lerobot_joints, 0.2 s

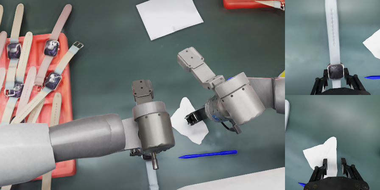R joints 60 41 -101 -107 121 29 -55, 313 -90 20, 16 12 -98, 39 -92 -5, 31. L joints -55 26 98 -105 -142 5 77, 245 41 15, 0 0 -100, 0 -100 0, 35. Camera 124 75 894, 28 -5 -96, -16 -99 0
{"right_j1.pos": 59.6, "right_j2.pos": 41.0, "right_j3.pos": -101.5, "right_j4.pos": -107.3, "right_j5.pos": 121.0, "right_j6.pos": 29.2, "right_j7.pos": -55.4, "right_grip.pos": 43, "left_j1.pos": -55.1, "left_j2.pos": 26.5, "left_j3.pos": 97.6, "left_j4.pos": -104.7, "left_j5.pos": -142.0, "left_j6.pos": 4.6, "left_j7.pos": 76.9, "left_grip.pos": 49}

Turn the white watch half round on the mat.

{"right_j1.pos": 60.5, "right_j2.pos": 42.0, "right_j3.pos": -101.0, "right_j4.pos": -109.1, "right_j5.pos": 122.5, "right_j6.pos": 29.7, "right_j7.pos": -56.6, "right_grip.pos": 45, "left_j1.pos": -55.8, "left_j2.pos": 26.4, "left_j3.pos": 97.4, "left_j4.pos": -104.8, "left_j5.pos": -142.6, "left_j6.pos": 5.7, "left_j7.pos": 77.2, "left_grip.pos": 0}
